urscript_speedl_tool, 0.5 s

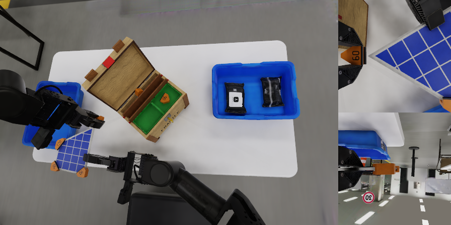R -435 695 14, -98 7 16, -8 -100 -6, 5. L -395 680 152, 9 99 6, -76 3 64, 32. Camera 855, -17 96 24, 99 17 0

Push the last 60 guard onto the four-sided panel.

speedl(in_tool([0.000, 0.000, 0.000, 0.00, 0.00, 0.00]), a=5) # right
rq_move(255) # right
speedl(in_tool([0.033, -0.001, -0.005, 0.00, 0.00, 0.00]), a=5) # left
rq_move(254) # left
